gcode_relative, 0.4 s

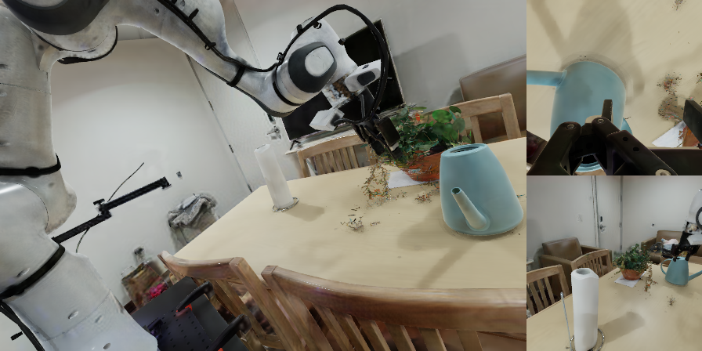R 677 -188 203, 20 -13 -97, 51 86 -1, 65. Camera 138 -547 410, 48 85 -22, 75 -52 -40

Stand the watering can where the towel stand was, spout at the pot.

G91 G1 X36.9 Y-54.9 Z9.0 A-1.1 B-1.7 C23.3 S64.7
